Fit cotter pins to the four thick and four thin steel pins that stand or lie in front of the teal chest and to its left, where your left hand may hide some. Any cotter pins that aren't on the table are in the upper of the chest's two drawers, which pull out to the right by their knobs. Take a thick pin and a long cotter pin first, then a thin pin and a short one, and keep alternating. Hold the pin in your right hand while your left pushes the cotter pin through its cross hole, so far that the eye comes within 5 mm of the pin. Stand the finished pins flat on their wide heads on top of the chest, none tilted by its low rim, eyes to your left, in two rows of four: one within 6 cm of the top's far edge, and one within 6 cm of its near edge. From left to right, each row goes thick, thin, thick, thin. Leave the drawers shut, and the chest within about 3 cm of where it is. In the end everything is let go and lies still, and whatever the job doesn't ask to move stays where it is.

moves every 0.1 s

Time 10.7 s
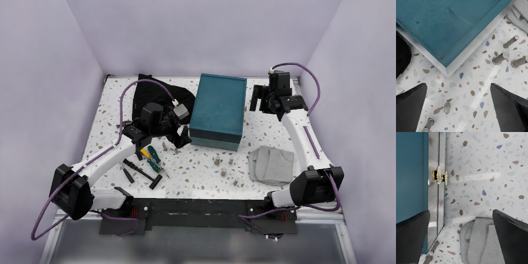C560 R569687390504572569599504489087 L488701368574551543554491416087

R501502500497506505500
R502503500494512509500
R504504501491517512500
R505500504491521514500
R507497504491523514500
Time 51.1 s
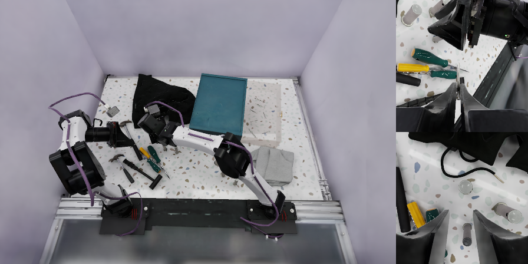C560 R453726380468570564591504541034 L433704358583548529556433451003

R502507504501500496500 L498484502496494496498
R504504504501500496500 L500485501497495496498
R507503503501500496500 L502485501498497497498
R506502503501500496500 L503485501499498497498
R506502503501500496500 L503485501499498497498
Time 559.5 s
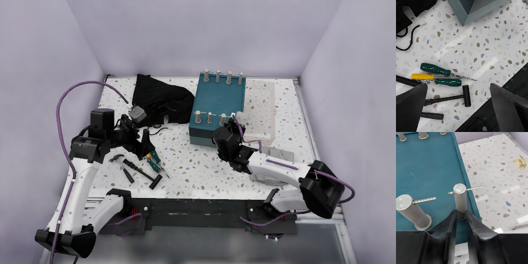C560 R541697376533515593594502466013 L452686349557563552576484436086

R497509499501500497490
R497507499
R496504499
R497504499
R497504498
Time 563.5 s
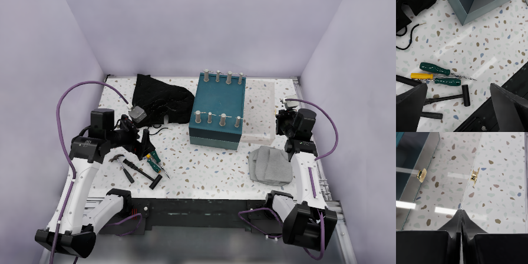C560 R585697382490545589599492515000 L452686349557563552576484437086

R518490526502484496500
R513494525502482497500
R512496525503481499500
R521500531502480500500
R517499524503485499500
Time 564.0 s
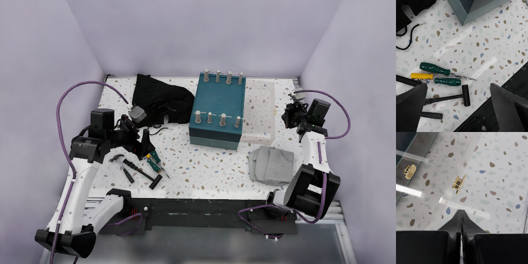C560 R594704391475551582595497530000 L452686349557563552576484437086

R510501522503484500500
R504499520504484500500
R507498523504485500500
R509501520504488500500
R506498514504490500500
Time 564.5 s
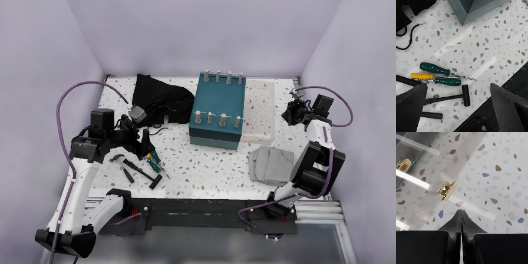C560 R597711397463553576590501543000 L452686349557563552576484437086

R501494511505492500500
R498491510506494500500
R497491509506495500500
R496492509506495500500
R495494510506495500500
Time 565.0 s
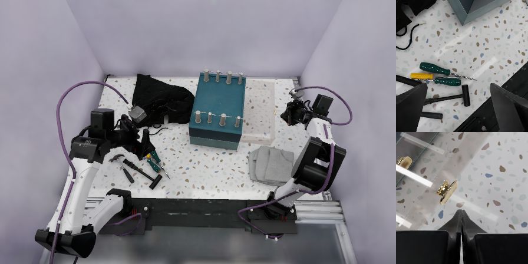C560 R596713398460554574589503546000 L452686349557563552576484437086

R495495510506495500500
R494495510507496500500
R495494509506496500500
R496493508506496500500
R497494506505497500500
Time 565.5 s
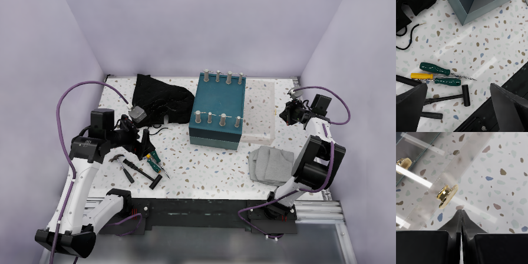C560 R596713399459553574588502547000 L452686349557563552576484437086

R497493506505497500500
R497493505505497500500
R498493505505497500500
R498494504504497500500
R499496503503498500500
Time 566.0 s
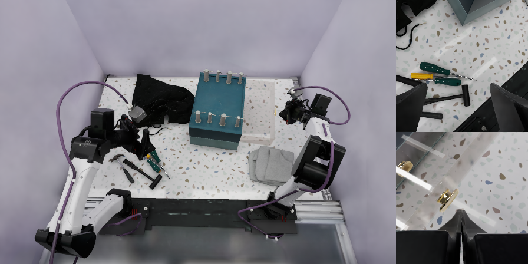C560 R595712400457550575587501549000 L452686349557563552576484437086

R500497502
hold
hold
hold
hold
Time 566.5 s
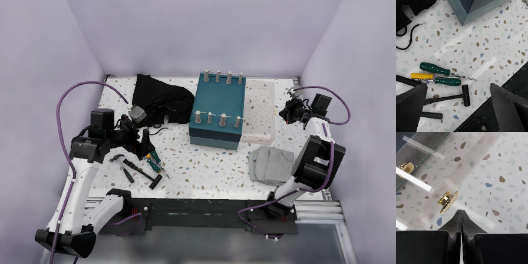C560 R595712401456549575587500550000 L452686349557563552576484437086

R490500501
R479500503
R466500505
R459499505
R469496503500504500500
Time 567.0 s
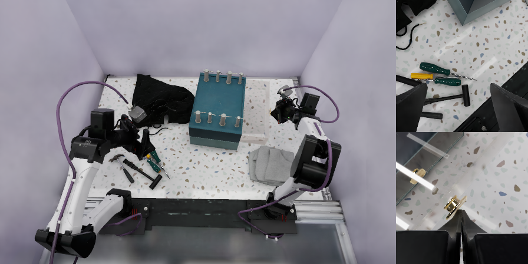C560 R584714403453550572584501554000 L452686349557563552576484437086

R470491504501505500500
R470489505502506500500
R476490505502506500500
R470490506502506500500
R468490506502506500500
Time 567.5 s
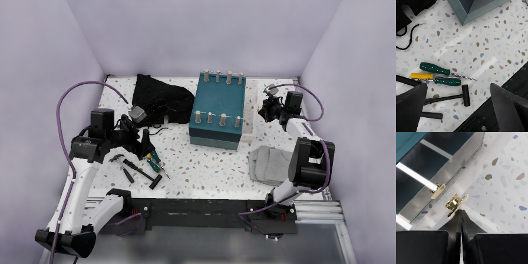C560 R571714404453551572584501554000 L452686349557563552576484437086

R476490505502506500500
R472489505502506500500
R473489506502506501500
R475490506502507501500
R479489506503506501500
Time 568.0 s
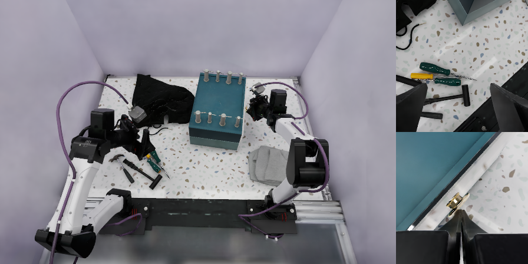C560 R558714406453552572584501554000 L452686349557563552576484437086

R490490505502506501500
R498491505502506501500
R498490504503504501500
R498490504503503501500
R508486502503503501500
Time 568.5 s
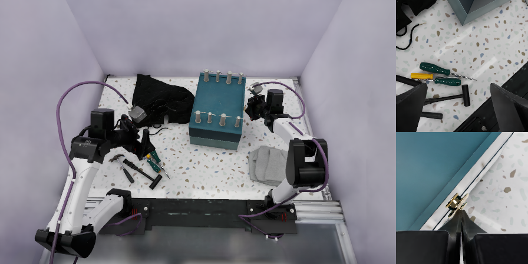C560 R557714406456552573586501552000 L452686349557563552576484437086

R518482501503503501500
R530476499503503501540
R537470497503502500540
R535469497503502500540
R531465496504500499540
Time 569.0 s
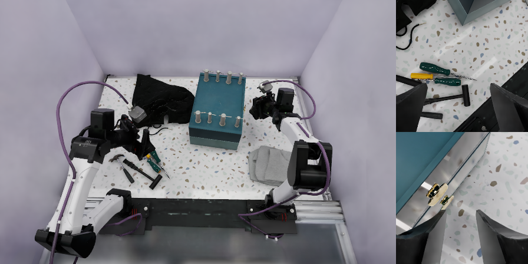C560 R566710406457551575587502549049 L452686349557563552576484437086

R529466494503498499540
R529469493502498499529
R528470493502499499508
R517477493
R508483493
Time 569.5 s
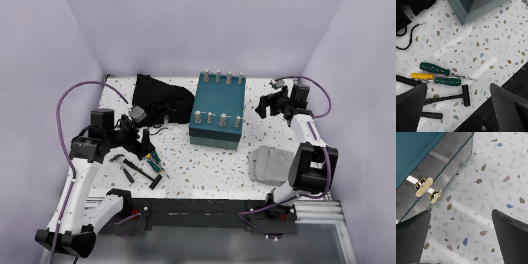C560 R575704405457550575587502549085 L452686349557563552576484437086

R504486494
R504486496
R505485497
R505486499
R504490500
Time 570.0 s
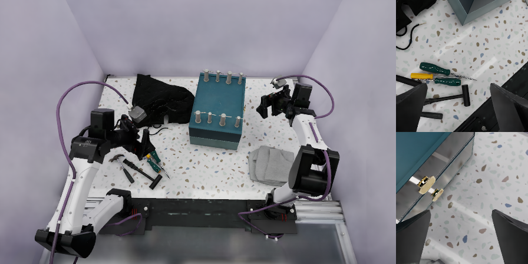C560 R575700404456549575587500550085 L452686349557563552576484437086

R502497500
R500502500
R500503500
R500503500
R500502501
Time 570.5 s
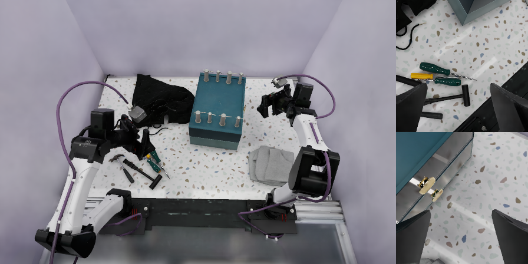C560 R576700404456549575587500550085 L452686349557563552576484437086

R500502501
R500502501
R500502501
R500502501
R500502501
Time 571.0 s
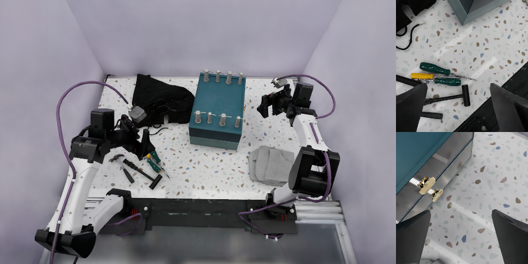C560 R576700404456549575587500550085 L452686349557563552576484437086

R500502501
R500502501
hold
hold
R500502500
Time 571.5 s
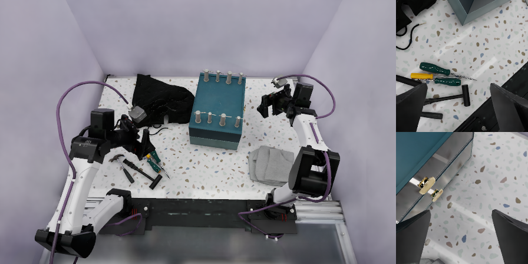C560 R576700404456549575587500550085 L452686349557563552576484437086

hold
R500502500
hold
hold
hold
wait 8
done
